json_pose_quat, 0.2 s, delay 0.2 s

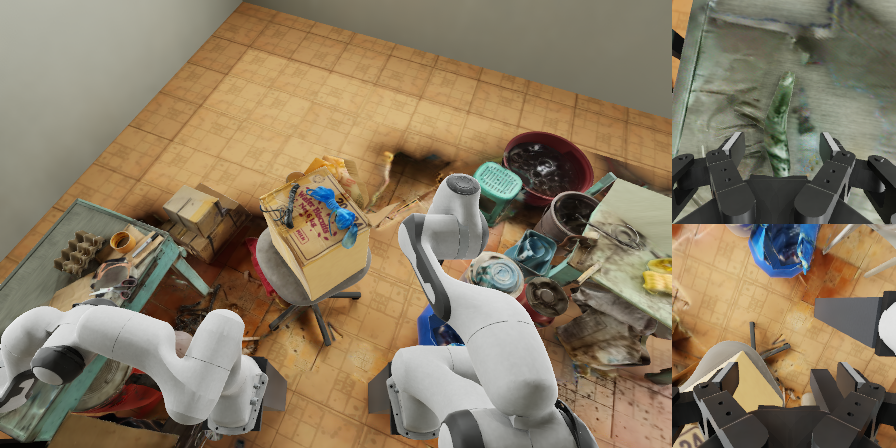R 322 -276 428, -4 -1 -100, -100 -3 4, 85. L -18 1088 27, 6 32 -95, 98 -20 -1, 68. Camera -116 -4 1388, 48 -1 -88, 3 -100 2
{"right": {"position": [0.322, -0.276, 0.428], "rotation": [0.017, 0.717, -0.697, -0.008], "gripper": 0.085}, "left": {"position": [-0.018, 1.088, 0.027], "rotation": [0.106, -0.764, -0.624, -0.126], "gripper": 0.068}}

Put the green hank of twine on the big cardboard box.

{"left": {"position": [-0.020, 1.094, 0.022], "rotation": [0.109, -0.760, -0.630, -0.119]}}
